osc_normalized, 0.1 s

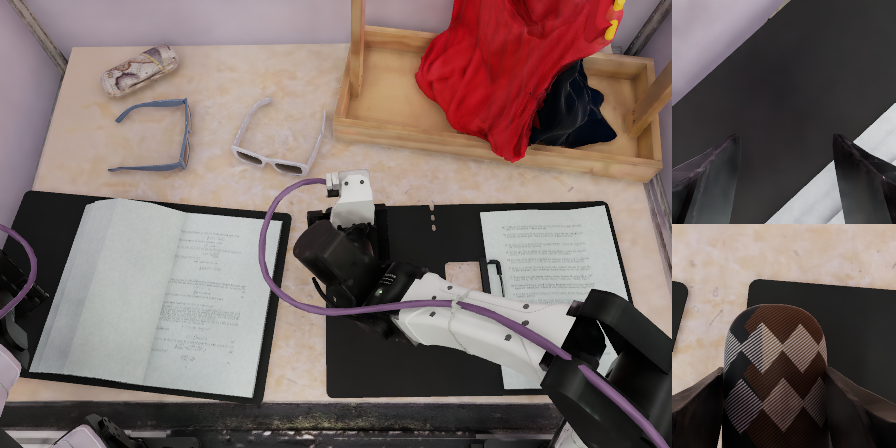R 322 -11 92, 83 9 -55, 10 -99 -1, 59. L 237 518 62, 60 53 -60, 66 -75 0, 59. Camera 3 -17 841, 41 3 -91, 1 -100 -3

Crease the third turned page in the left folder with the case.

[-0.002, -0.003, -0.041, -0.002, 0.004, 0.000, 0.54, 0.000, 0.000, 0.000, 0.000, 0.000, 0.000, -0.37]
